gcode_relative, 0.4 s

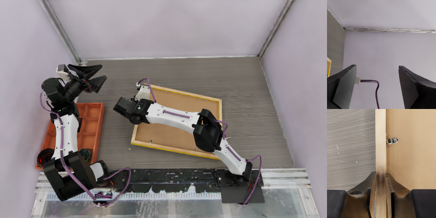R 304 150 116, 75 3 -66, -13 -97 -19, 15. L 352 279 341, 85 -53 0, 1 1 100, 63. Camera -172 15 954, 50 2 -87, -1 -100 -2

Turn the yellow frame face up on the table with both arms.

T1 G91 G1 X0.3 Y-1.6 Z32.0 A4.7 B-0.3 C-0.3 S0.0
T2 G91 G1 X0.0 Y0.0 Z0.0 A0.0 B0.0 C0.0 S62.6
